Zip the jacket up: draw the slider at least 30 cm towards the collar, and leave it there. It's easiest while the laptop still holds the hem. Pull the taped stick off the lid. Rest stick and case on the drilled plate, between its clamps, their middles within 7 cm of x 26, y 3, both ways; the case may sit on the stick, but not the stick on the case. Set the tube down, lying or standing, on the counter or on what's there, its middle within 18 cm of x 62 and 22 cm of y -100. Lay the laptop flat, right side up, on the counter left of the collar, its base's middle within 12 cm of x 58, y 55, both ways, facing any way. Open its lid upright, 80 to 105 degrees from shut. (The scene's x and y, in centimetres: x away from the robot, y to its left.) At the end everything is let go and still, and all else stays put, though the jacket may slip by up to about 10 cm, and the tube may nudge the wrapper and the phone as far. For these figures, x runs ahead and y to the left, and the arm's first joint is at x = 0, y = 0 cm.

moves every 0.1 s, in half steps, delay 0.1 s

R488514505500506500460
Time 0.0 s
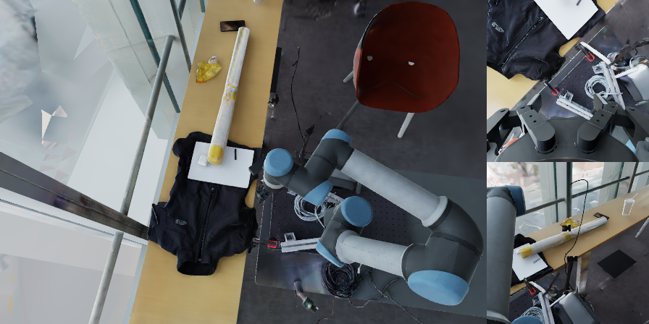C570 R530778318503600497579500561085

R475530512500510500460
R448564524502522500460
R431586531502530500473
R417604535502538500489
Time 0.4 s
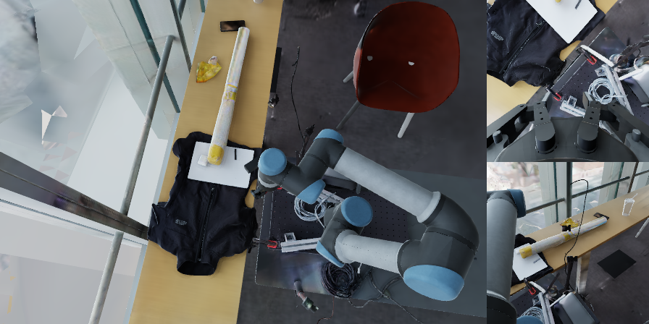C570 R522787322502600498586499552043

R417606535500538500500
R417608535500538500500
R419610536500536498500
R419610536500536498500
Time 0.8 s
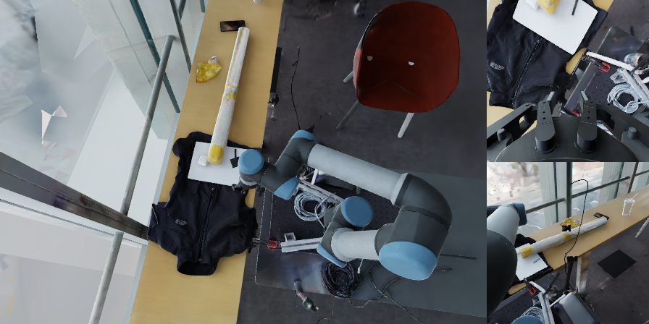C570 R506805329501600498595500530041

R419610536500536498500
R417606535502538500500
R415606535502538500500
R417604535502538500500
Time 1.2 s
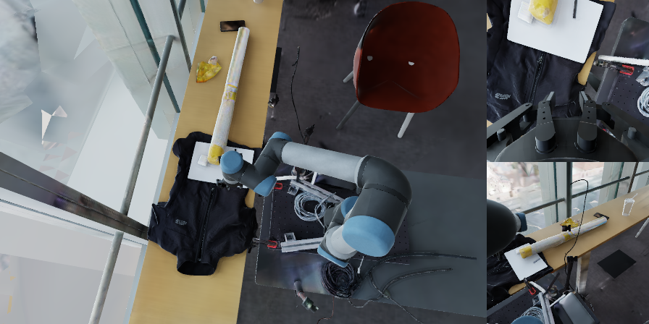C570 R491824336500600499600500507041

R417604535500536500500
R427604530502530500500
R434604525500524500500
R451604516500514500500
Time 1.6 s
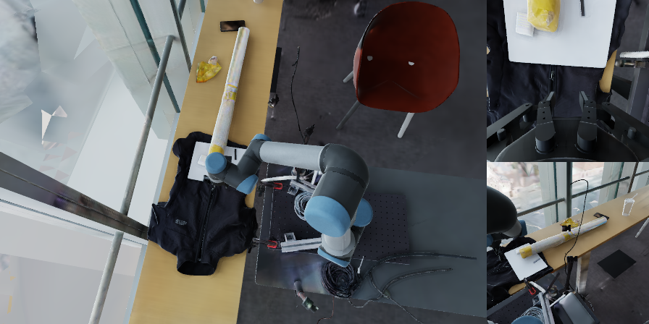C570 R477843342500600500599500487041

R457604513500510500500
R469602506
R472598504
R486582499
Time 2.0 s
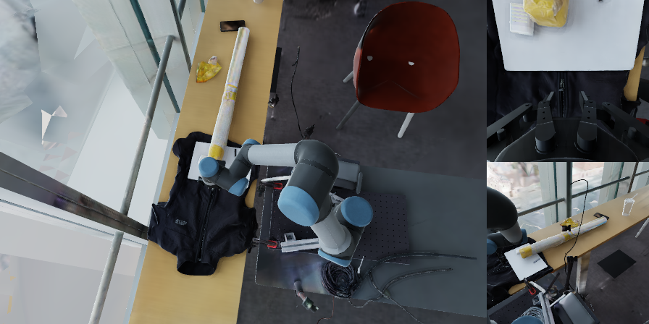C570 R470860344499600500599501483041

R492568497
R500546496
R502534496
R504516498
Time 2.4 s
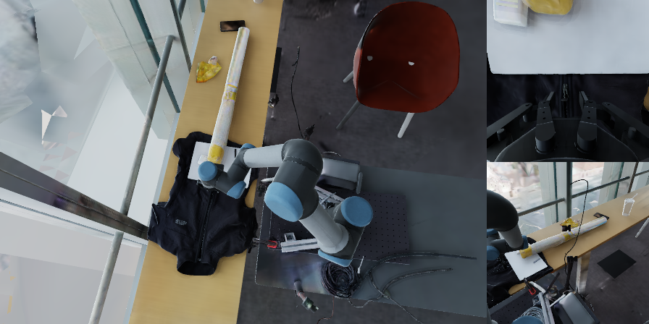C570 R469870344499600501599501483041

R504510496
R504506496
R504506496
R504506496
R504504496
R504504498
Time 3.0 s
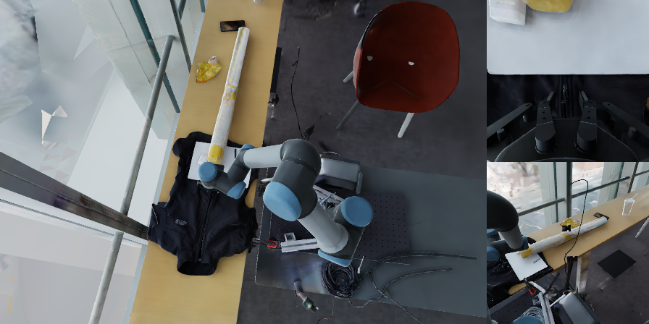C570 R469871344499600500599501483041

hold
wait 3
R494506500500500498460
R488512499498500498460
R488510501498500498461
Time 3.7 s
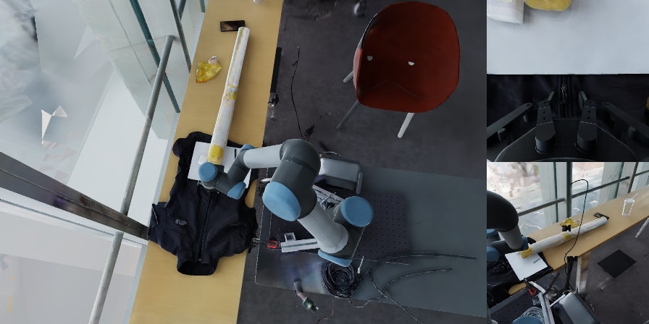C570 R468872344501600500599499483023

R494504502500500500477
R498498502500500500488
R498498502500502502488
R497496490500502500488
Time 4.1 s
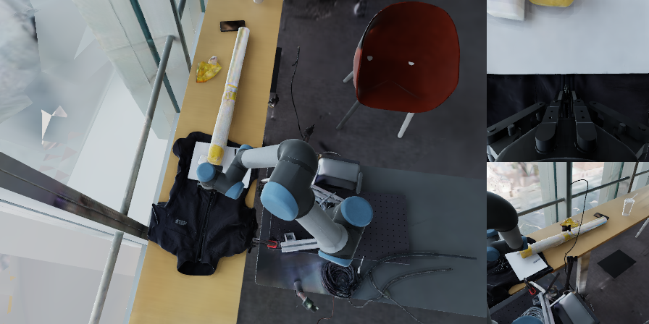C570 R468872344501600499599499483012

R494496477
R488492453
R485490437
R482486418
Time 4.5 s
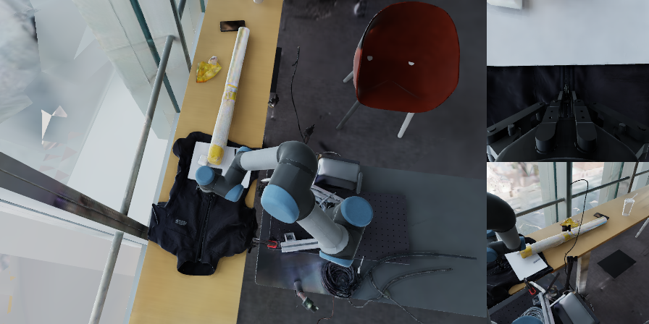C570 R467872337501600500598499482012

R481486414
R480486404
R478486398
R477484392
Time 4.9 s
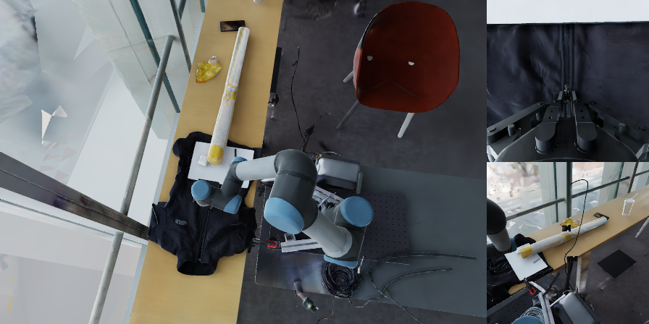C570 R464871321501600500598499482012

R475484392
R475484390
R475486390
R477488390
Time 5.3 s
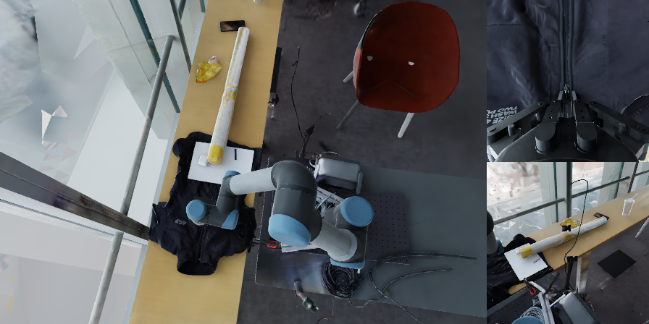C570 R460869301501600500598499482012

R477490390
R479492392
R480494398
R483496406
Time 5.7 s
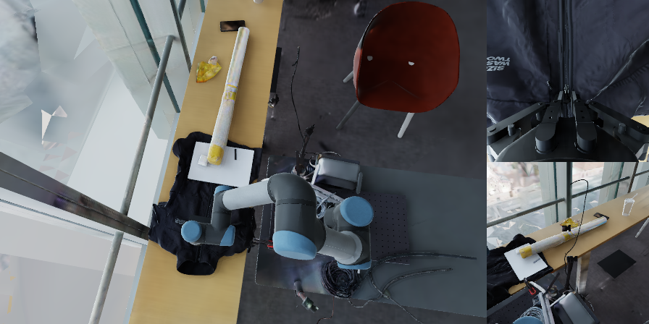C570 R457868282501600500598499482012

R485496413
R486496423
R487498433
R492498453
